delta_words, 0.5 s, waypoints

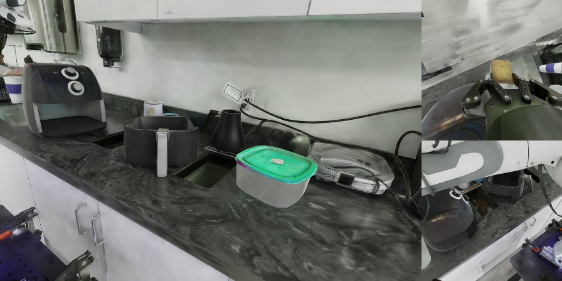R -865 44 902, -44 90 0, -54 -26 80, 57. Camera 336, 3 35 94, 100 -8 0

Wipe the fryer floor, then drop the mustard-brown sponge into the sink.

R left 19 down 89 away 114 tipaway 11 cw 15 tipright 13 close 40
